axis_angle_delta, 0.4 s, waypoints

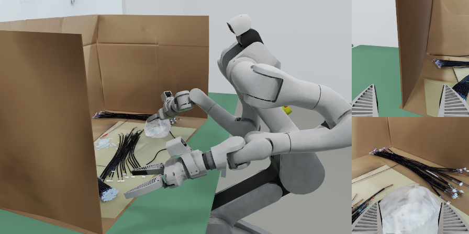R 338 -545 91, 43 -72 -54, -86 -51 0, 110. L 352 258 176, 94 -1 -34, -1 -100 1, 119. Base. Camera 187 1138 718, 3 -94 -34, -100 -3 0

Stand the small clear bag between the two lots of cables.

right position: 0.0 0.2 0.8; rotation: 0.53 -0.10 0.84 0.3; gripper: 12.0
left position: 0.0 0.0 0.0
base: 0.0 0.0 0.0
